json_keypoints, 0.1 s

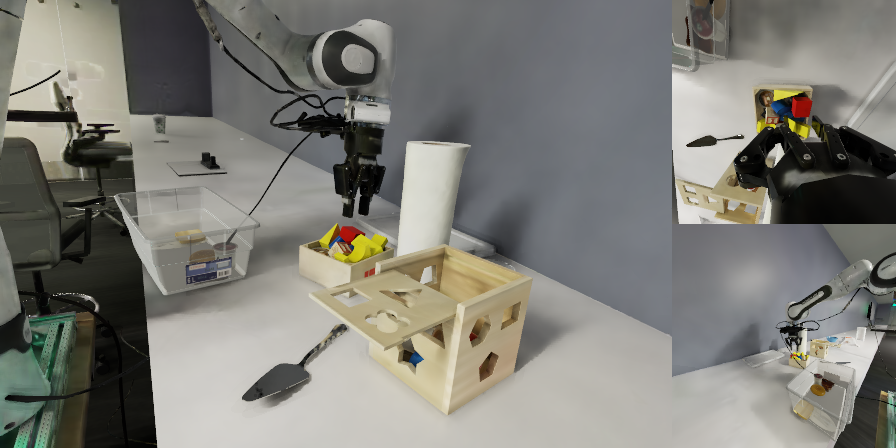R 599 73 123, -10 -7 -99, 91 40 -12, 46. Camera 209 -628 359, 42 85 -31, 90 -43 5
{"arm": {"points": [610.9, 82.0, 242.4, 569.5, 60.1, 127.2, 629.3, 86.2, 119.5]}}

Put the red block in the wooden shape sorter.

{"arm": {"points": [618.5, 89.5, 230.3, 574.6, 71.5, 115.2, 635.6, 96.6, 107.2]}}
